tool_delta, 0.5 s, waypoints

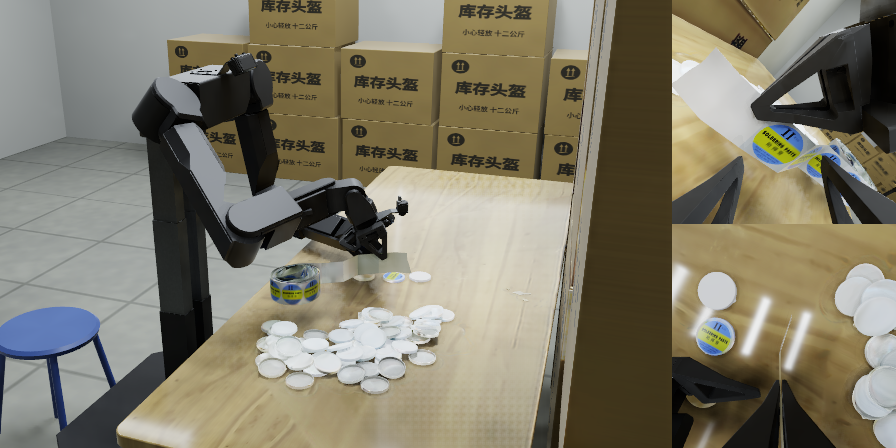R 110 685 1662, 43 90 4, 8 1 -100, 1. L 73 703 1693, 8 -1 -100, -70 -71 -5, 61. Camera 792, 0 34 94, 100 0 0

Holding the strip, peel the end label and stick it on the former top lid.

R500500500500500500499 L500494514506506501499
